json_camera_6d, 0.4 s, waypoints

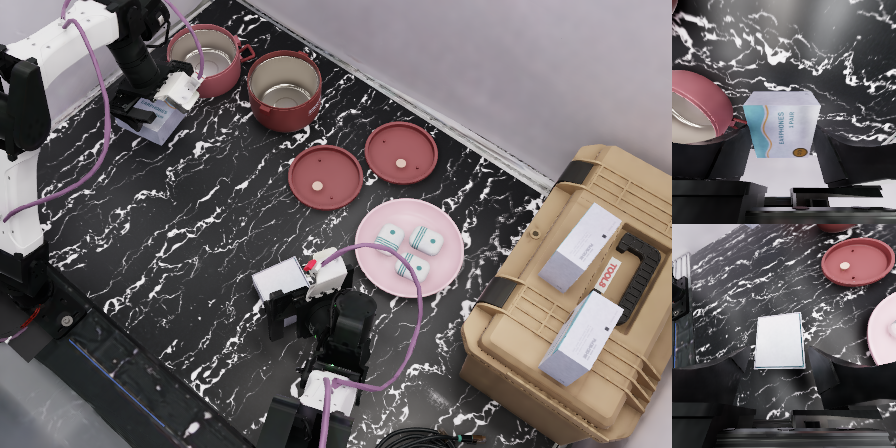R -70 121 1135, -49 -56 67, 87 -28 40, 92. L -349 -218 1279, 23 58 78, -47 77 -44, 88. Camera 1131, 3 -45 -89
{"right": {"position": [-0.070, 0.121, 1.135], "rotation": [0.036, -0.781, -0.624, 0.870, -0.283, 0.404], "gripper": 0.092}, "left": {"position": [-0.349, -0.218, 1.279], "rotation": [0.855, 0.266, -0.446, -0.467, 0.769, -0.436], "gripper": 0.088}}

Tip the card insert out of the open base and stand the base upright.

{"right": {"position": [-0.080, 0.128, 1.143], "rotation": [0.032, -0.771, -0.636, 0.877, -0.283, 0.387], "gripper": 0.092}, "left": {"position": [-0.349, -0.203, 1.315], "rotation": [0.852, 0.272, -0.448, -0.469, 0.777, -0.419], "gripper": 0.083}}
